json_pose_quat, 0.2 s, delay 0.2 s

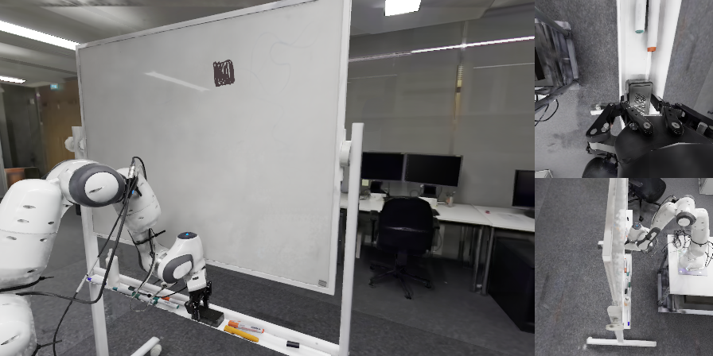R 535 -84 17, 18 0 -98, 98 4 18, 54. Camera -191 -724 705, 89 44 -16, 44 -90 1
{"arm": {"position": [0.535, -0.084, 0.017], "rotation": [0.063, 0.690, 0.719, 0.063], "gripper": 0.054}}

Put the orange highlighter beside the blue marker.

{"arm": {"position": [0.521, -0.122, 0.061], "rotation": [0.056, 0.691, 0.718, 0.059]}}
